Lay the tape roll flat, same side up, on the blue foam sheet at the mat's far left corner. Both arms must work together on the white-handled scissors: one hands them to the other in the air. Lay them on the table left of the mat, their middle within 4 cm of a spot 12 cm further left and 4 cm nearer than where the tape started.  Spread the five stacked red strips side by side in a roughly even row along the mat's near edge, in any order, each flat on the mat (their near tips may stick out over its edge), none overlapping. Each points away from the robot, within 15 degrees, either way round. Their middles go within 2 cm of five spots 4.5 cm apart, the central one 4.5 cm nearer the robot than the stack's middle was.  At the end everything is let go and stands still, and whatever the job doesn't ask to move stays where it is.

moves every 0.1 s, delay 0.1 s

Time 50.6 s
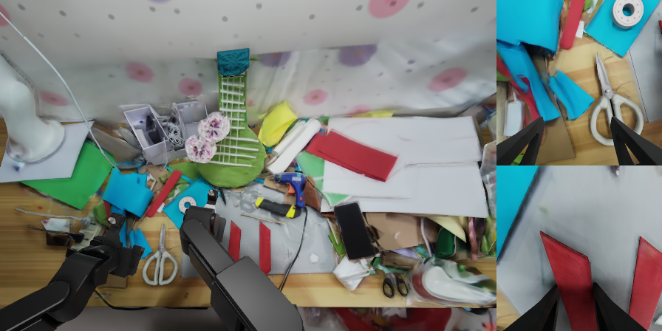C564 R475709293502600499598498482034e513629239 L425687281510591540597500476069e365615219

R495489502
R493489499501497500490
R492488497501496499490
R491488497502494498490
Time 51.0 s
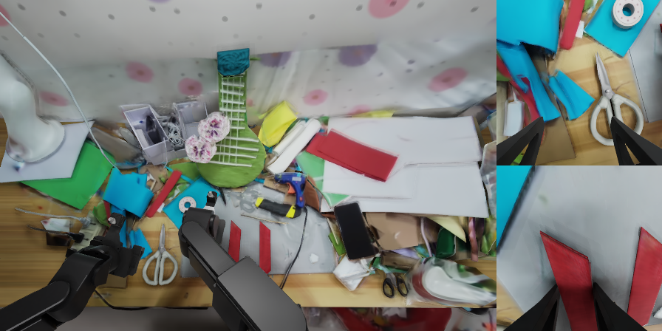C564 R473708290502600497599497484034e515629239 L425687281510591540597500476069e365615219

R490489499502493498490
R491490499502494498490
R493490502503496499490
R490490501502495499490
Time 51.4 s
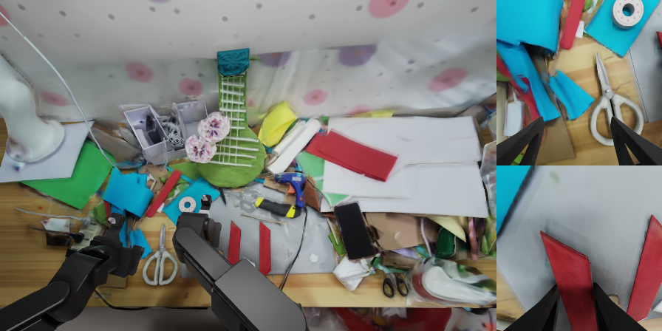C564 R471708288505600497599495490034e515629239 L425687281510591540597500476069e365615219

R492492501502495498490
R493493502502496498490
R491492502502496500490
R490492502502497500490
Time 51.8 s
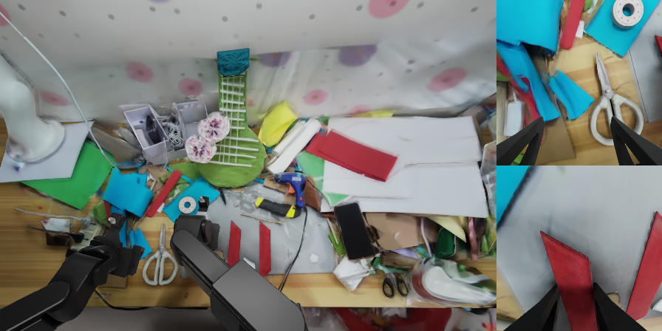C564 R471708287507600497600493493034e514629239 L425687281510591540597500476069e365615219

R492493503502497500490
R493493503
R494492503
R494493503
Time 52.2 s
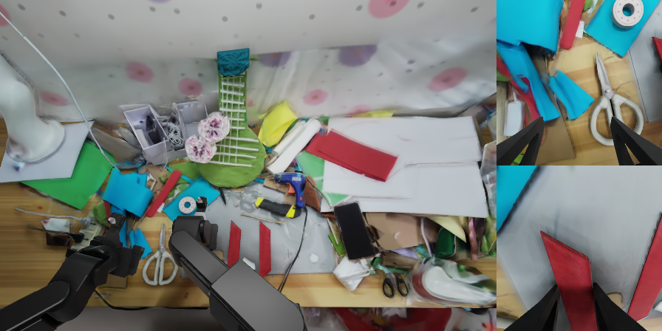C564 R471708287507600498600493495034e514629239 L425687281510591540597500476069e365615219

R494493503
R494493503
R494493503
R495493503
R498495503
R500498502
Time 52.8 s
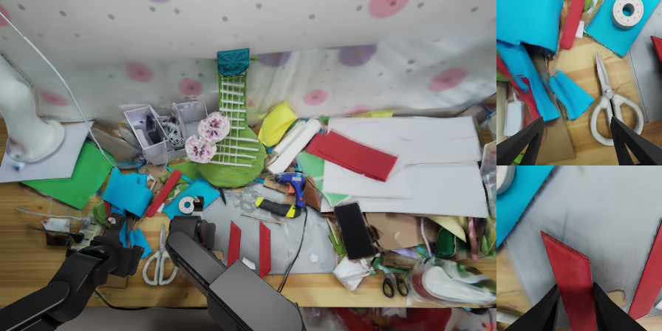C564 R469706288507600499600493496034e513628239 L425687281510591540597500476069e365615219

hold
hold
R500502500500504500490
R500504499500508500490
R498506498499509500490
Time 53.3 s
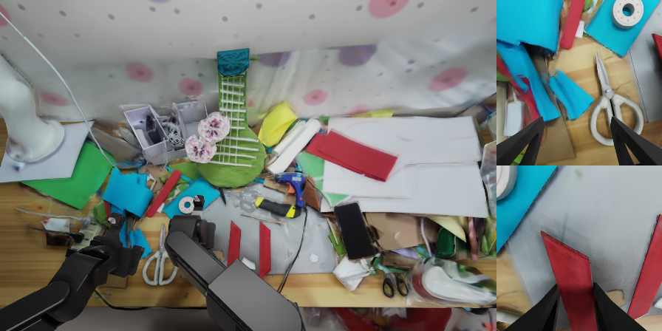C564 R469706288508600501599492492034e512628239 L425687281510591540597500476069e365615219

R499509497498509501490
R500510497498507501490
R502511496498504501490
R502510495498502501514
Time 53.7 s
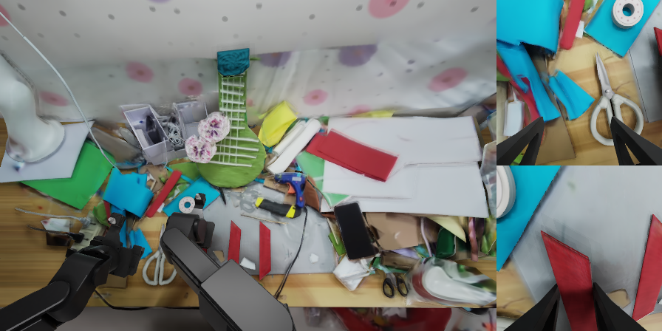C564 R469706290509600502599491485034e509627239 L425687281510591540597500476069e365615219

R501510493497502501511
R501510492497502501507
R500510492497502501500
R500510492497501502500
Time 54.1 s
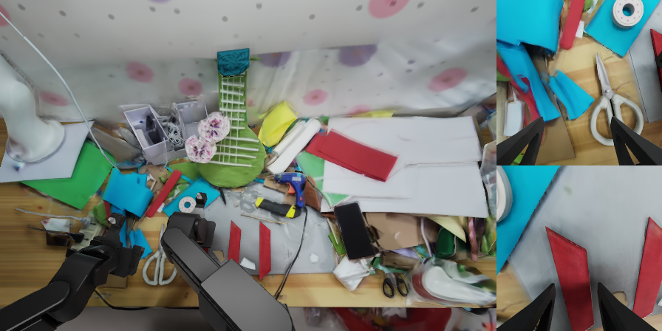C564 R469706290509600502598491485044e509628239 L425687281510591540597500476069e365615219

R500510492497501502500
R501507494498497501500
R500503497499493500500
R502500500500490500500
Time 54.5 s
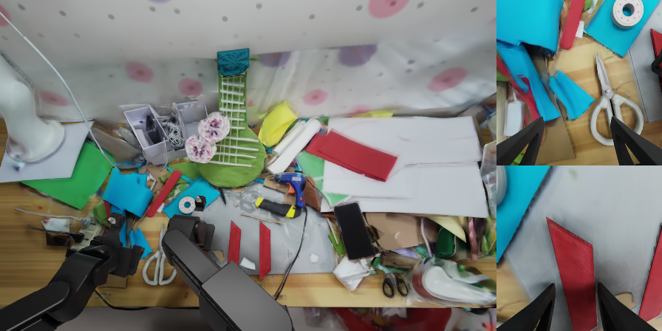C564 R467708288507600499599493489044e509629238 L425687281510591540597500476069e365615219

R504501501500489499500
R506500503501494499500
R506498504
R506498504
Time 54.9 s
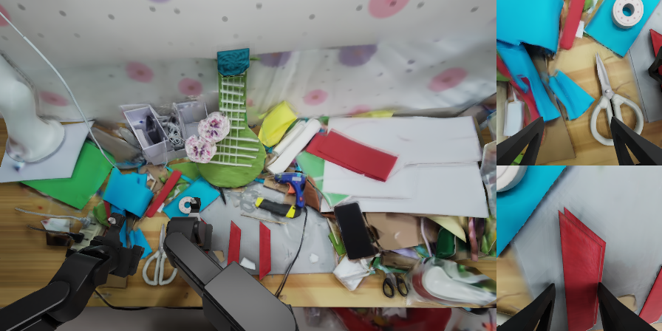C564 R467709287506600499600494498044e511629239 L425687281510591540597500476069e365615219

R505498504
R505498504
R505498504
R505499503
R505500503
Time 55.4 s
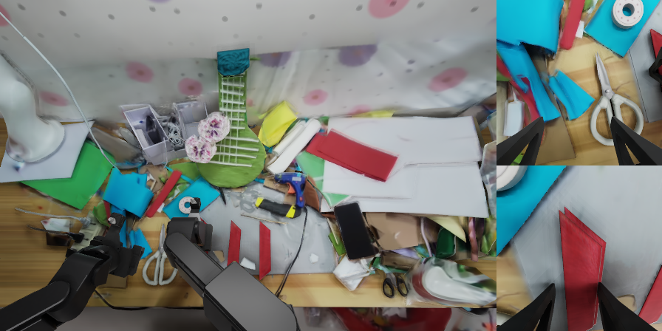C564 R467709287506600499600494499044e511629239 L425687281510591540597500476069e365615219

R504500502
R503500501
R503500501
R502500501
